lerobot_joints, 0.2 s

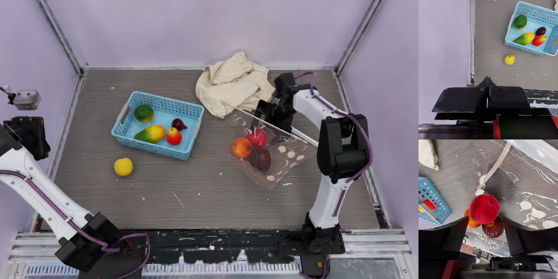R joints 9 110 82 -49 -15 30, 361 -184 74, 16 29 -94, -30 -90 -33, 88. L joints 49 64 86 -78 28 40, 190 434 301, 68 6 -73, 3 -100 -6, 0. Camera -181 16 943, 52 -1 -86, -1 -100 0
{"right_j1.pos": 9.1, "right_j2.pos": 110.1, "right_j3.pos": 81.5, "right_j4.pos": -49.1, "right_j5.pos": -15.0, "right_j6.pos": 30.1, "right_grip.pos": 99, "left_j1.pos": 49.2, "left_j2.pos": 63.9, "left_j3.pos": 85.6, "left_j4.pos": -77.5, "left_j5.pos": 28.3, "left_j6.pos": 39.7, "left_grip.pos": 0}

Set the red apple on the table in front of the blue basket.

{"right_j1.pos": 10.0, "right_j2.pos": 111.7, "right_j3.pos": 79.8, "right_j4.pos": -44.7, "right_j5.pos": -15.0, "right_j6.pos": 32.4, "right_grip.pos": 100, "left_j1.pos": 49.2, "left_j2.pos": 63.9, "left_j3.pos": 85.6, "left_j4.pos": -77.5, "left_j5.pos": 28.3, "left_j6.pos": 39.7, "left_grip.pos": 0}
